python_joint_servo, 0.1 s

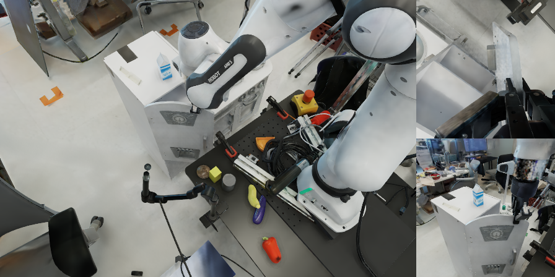R joints 21 8 2 -144 0 152 -25, 434 178 480, 0 0 -100, -73 68 0, 10. Camera -15 457 1281, 37 -27 -89, -58 -82 0
arm.servo_j([0.363, 0.141, 0.028, -2.507, 0.008, 2.654, -0.428])
arm.gripper.move(0.010)

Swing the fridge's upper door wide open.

arm.servo_j([0.440, 0.118, 0.036, -2.544, 0.003, 2.670, -0.158])
arm.gripper.move(0.000)
